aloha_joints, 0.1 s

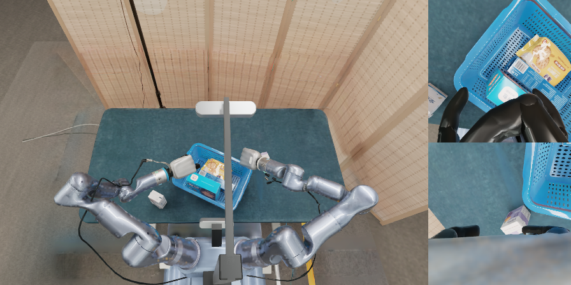R joints 40 -53 62 -120 -111 -34 -9, 396 -177 222, 5 -41 -91, 40 85 -36, 52, tips -21 90 122, -34 133 136, -34 78 85, -47 79 69, -62 78 62. L joints -48 -48 -5 -115 100 49 43, 372 143 219, 25 -5 -97, 25 -96 11, 76, tips 25 82 129, 39 145 134, 37 79 83, 48 81 66, 63 81 57. Camera -105 22 1256, 51 0 -86, 2 -100 2
[-0.843, -0.837, -0.086, -2.008, 1.739, 0.863, 0.743, 0.76, 0.025, 0.082, 0.129, 0.039, 0.145, 0.134, 0.037, 0.079, 0.083, 0.048, 0.081, 0.066, 0.063, 0.081, 0.057, 0.693, -0.928, 1.089, -2.098, -1.945, -0.586, -0.161, 0.52, -0.021, 0.090, 0.122, -0.034, 0.133, 0.136, -0.034, 0.078, 0.085, -0.047, 0.079, 0.069, -0.062, 0.078, 0.062]

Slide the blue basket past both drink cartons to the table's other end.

[-1.051, -0.847, -0.131, -2.037, 1.693, 0.657, 0.793, 0.70, 0.025, 0.082, 0.129, 0.039, 0.144, 0.134, 0.037, 0.079, 0.083, 0.048, 0.081, 0.066, 0.063, 0.081, 0.057, 0.443, -0.742, 1.062, -2.064, -1.510, -0.347, -0.659, 0.58, -0.021, 0.091, 0.121, -0.034, 0.133, 0.136, -0.034, 0.078, 0.085, -0.047, 0.079, 0.069, -0.062, 0.078, 0.062]
